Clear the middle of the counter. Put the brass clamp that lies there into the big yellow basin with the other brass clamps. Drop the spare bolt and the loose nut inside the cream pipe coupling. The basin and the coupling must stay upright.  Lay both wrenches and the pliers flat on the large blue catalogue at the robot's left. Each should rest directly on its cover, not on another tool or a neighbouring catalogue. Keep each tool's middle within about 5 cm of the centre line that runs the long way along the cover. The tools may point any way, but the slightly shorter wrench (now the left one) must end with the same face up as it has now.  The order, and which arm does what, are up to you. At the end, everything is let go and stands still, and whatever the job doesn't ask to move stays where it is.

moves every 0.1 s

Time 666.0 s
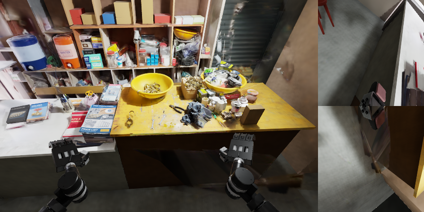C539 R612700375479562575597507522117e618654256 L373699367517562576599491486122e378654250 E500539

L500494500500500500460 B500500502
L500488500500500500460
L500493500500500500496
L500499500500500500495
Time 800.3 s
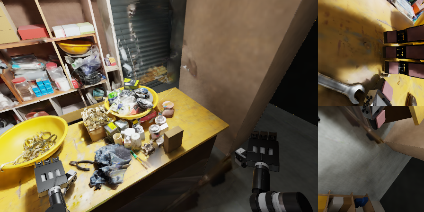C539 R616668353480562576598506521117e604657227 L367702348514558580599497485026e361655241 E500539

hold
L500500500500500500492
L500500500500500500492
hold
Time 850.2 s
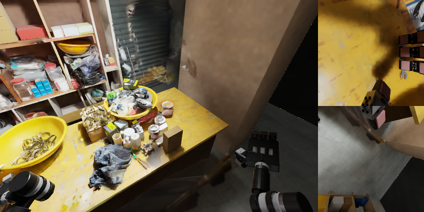C539 R614669354479562576597506521117e602658228 L322698318451550572560460569073e364655244 E500539

L492500497500501500500
L488500496500502500500
L491500496
L491500496500501501500
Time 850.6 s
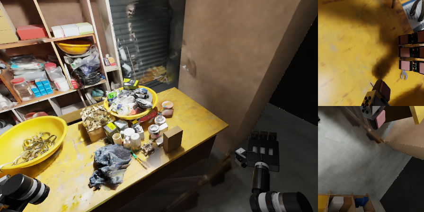C539 R616668353480562576598506521117e604657227 L320697316453549573562460568073e363654240 E500539

L488500495500502500500
L492500496
L492500496
L488500495500502500500
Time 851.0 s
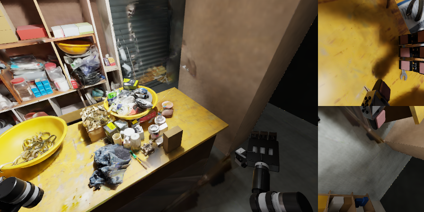C539 R614669354479562576597506521117e602658228 L314698314454550574563460566073e358654238 E500539

L491500496
L492500496500501501500
L490500497500502500500
L491500497
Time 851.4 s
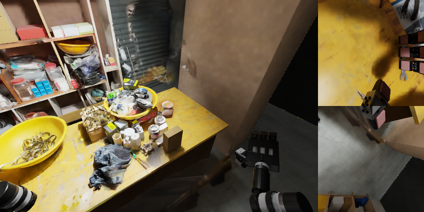C539 R616668353480562576598506521117e604657227 L312697312456549575565460564073e356652233 E500539

L491500497500502500500
L491500498
L492500497500501501500
L494499498500502500500
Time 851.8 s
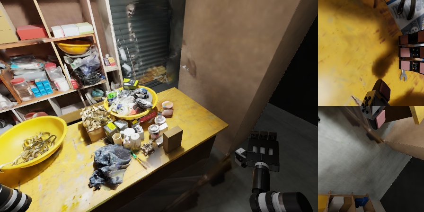C539 R616668353480562576598506521117e604657227 L309697311458549576567460562073e353651230 E500539

L494500498
L494500498
L495500498500501501500
L495500498
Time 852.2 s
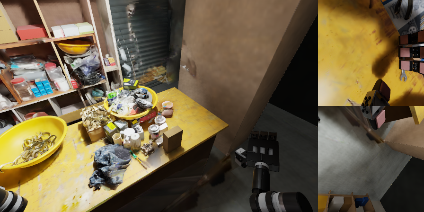C539 R616668353480562576598506521117e604657227 L306697311459549577568460561073e351650229 E500539

L496500498499501500500
L496500499
L497500499
L497499499500501500500
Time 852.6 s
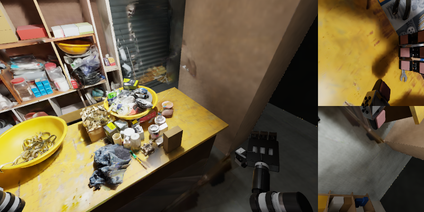C539 R616668353480562576598506521117e604657227 L305697310460550577569460561073e350650228 E500539

L497500500
L497500499
L497500499
L497500499
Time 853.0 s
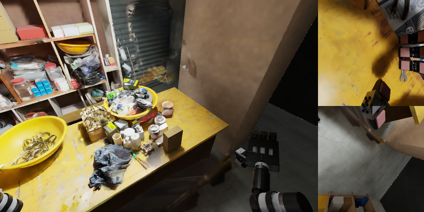C539 R616668353480562576598506521117e604657227 L304697310461550577569460560073e349649227 E500539

L498500499500501500500
L498500500
L497500500
L497499499
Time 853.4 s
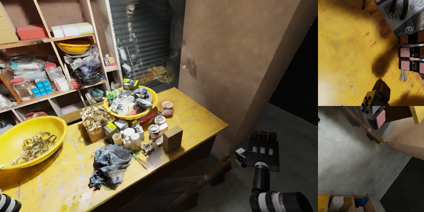C539 R616668353480562576598506521117e604657227 L303697310462550578570460560073e348649226 E500539

L497499499500501500500
L498500499
L498500499
L498500500
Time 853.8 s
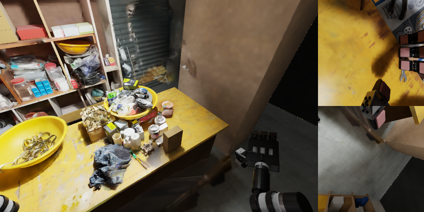C539 R616668353480562576598506521117e604657227 L302697309462550578570460559073e347648225 E500539

hold
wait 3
L494500500
L488499499501500500500
L488499499
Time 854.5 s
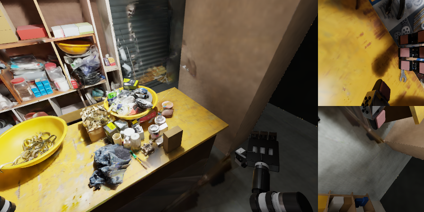C539 R616668353480562576598506521117e604657227 L300697309462549579570460559073e346648224 E500539

L491497498508498499500
L493495497515497499500
L494495495514498499500
L494495496515498498500
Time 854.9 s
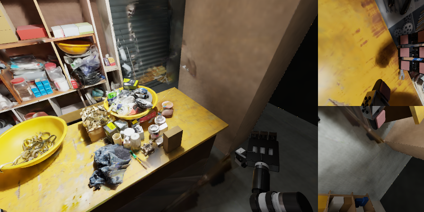C539 R616668353480562576598506521117e604657227 L296695308460532586567447551073e344646218 E500539

L492498496510498499500
L490501496504499500500
L489503498
L490505498
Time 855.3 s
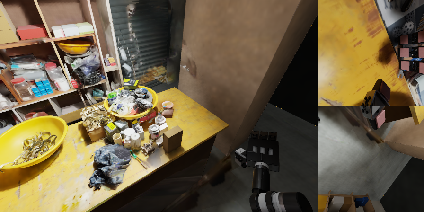C539 R616668353480562576598506521117e604657227 L292695307459526587567443548073e343644214 E500539

L492504499
L494503499498500500500
L494504500496500500500
L494504501496501501500
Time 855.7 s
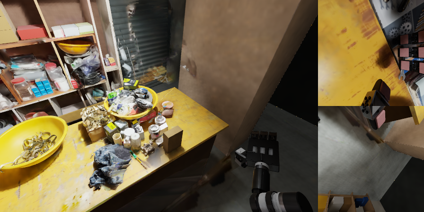C539 R616668353480562576598506521117e604657227 L289697306459529586567445550073e342644215 E500539

L495502500497501501500
L496502500497500500500
L496502500
L496501500498501500500
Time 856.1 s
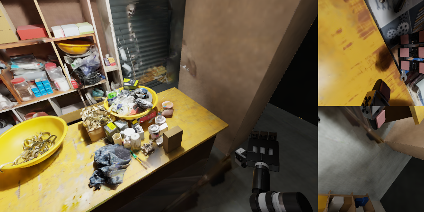C539 R616668353480562576598506521117e604657227 L287698306460533586567447552073e341644216 E500539

L496501500
L497501500
L497501500498500500500
L497501500497500500500
